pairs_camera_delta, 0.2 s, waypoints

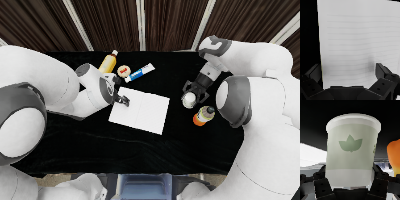R 203 7 848, -55 80 22, 77 59 -23, 54. L -163 22 882, 28 41 87, 93 11 -35, 85. Camera 850, 0 -36 -93

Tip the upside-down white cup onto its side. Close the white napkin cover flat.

R: position x=+0 y=+1 z=-1 rotation rx=+0.0 ry=+0.0 rz=+0.1 grip=-1 | L: position x=+9 y=+1 z=-2 rotation rx=-0.3 ry=+1.3 rz=-0.6 grip=-1
